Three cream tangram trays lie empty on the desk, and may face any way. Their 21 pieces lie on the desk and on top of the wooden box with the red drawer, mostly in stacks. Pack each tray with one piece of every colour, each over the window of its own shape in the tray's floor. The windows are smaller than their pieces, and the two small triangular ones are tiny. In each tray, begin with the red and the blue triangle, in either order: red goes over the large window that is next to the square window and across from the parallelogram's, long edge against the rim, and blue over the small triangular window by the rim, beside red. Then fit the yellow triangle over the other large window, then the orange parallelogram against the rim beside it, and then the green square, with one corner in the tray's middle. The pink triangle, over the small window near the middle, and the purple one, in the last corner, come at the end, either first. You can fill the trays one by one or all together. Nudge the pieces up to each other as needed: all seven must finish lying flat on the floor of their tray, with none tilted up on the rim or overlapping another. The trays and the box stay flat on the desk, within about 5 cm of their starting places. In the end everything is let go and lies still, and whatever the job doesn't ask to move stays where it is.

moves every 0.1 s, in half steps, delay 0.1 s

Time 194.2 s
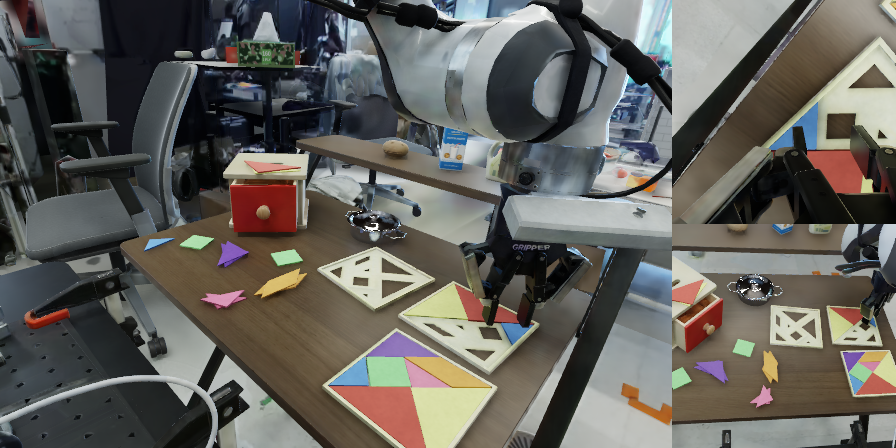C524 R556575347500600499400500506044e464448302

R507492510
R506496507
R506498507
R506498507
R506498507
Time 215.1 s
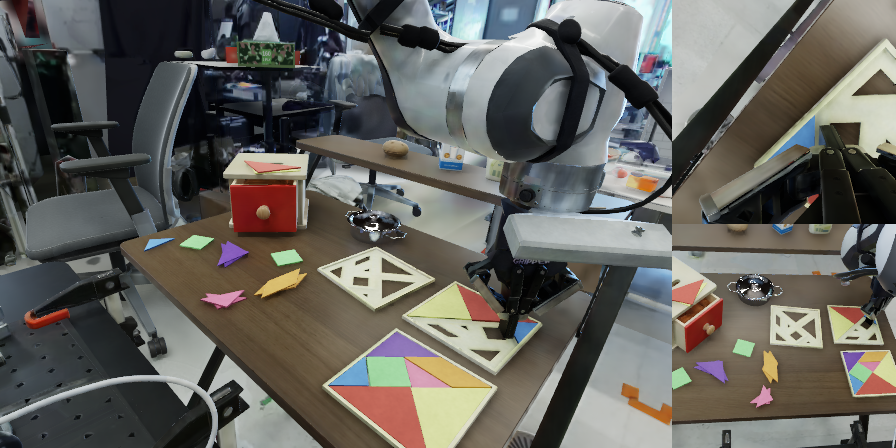C524 R557579346500600500400500506000e465452303

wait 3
R496496498
R495494498
R495488498
R495482498
R495472498
R493460497
R469452497500506500540
R442446498500512500540
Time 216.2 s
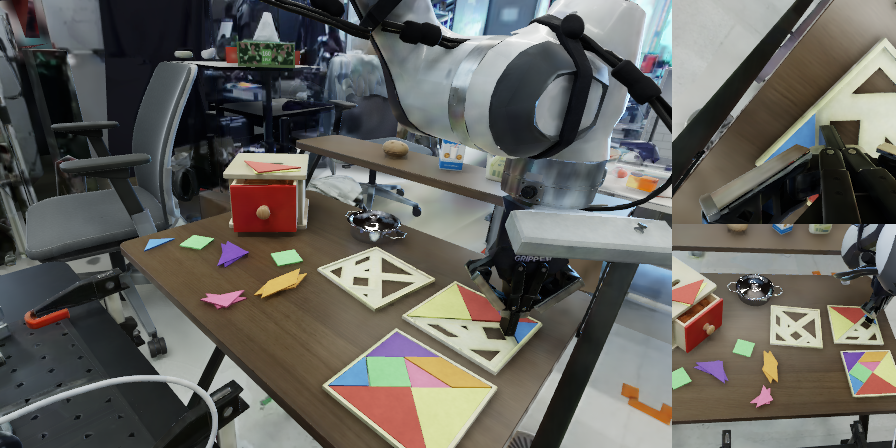C524 R557578347500600500400500506001e464451303

R397454496499524502540
R360462495497534501540
R334470495499540497532
R318476488499542497523
R309476482500544496514
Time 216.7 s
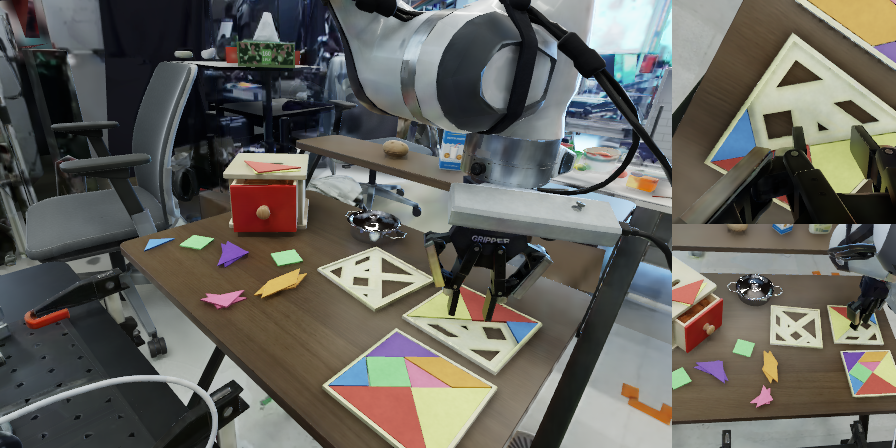C524 R542574349498600500402498521044e458440304

R307474476500544496505
R309472482498544495500
R312470491500544496500
R324470519501546494500
R335470543501546494500
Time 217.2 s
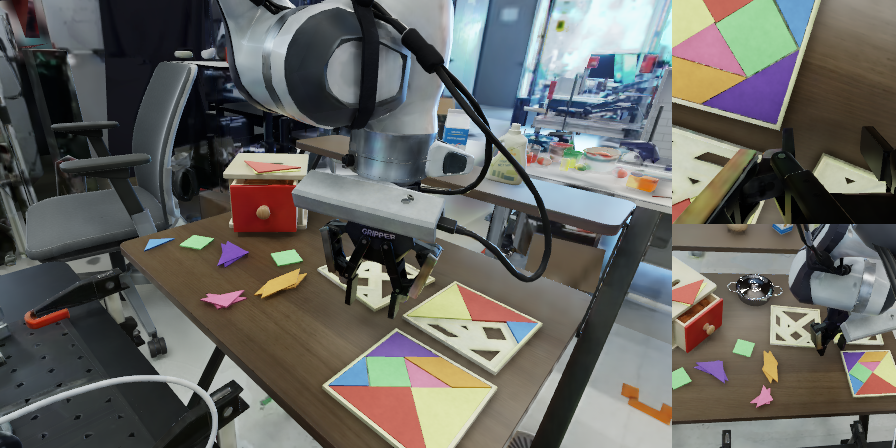C524 R512575351497600499411498546053e445426308

R361472563501546494500
R384476576501546494500
R410484570502540495500
R430490559502534495500
R453500536502526495500
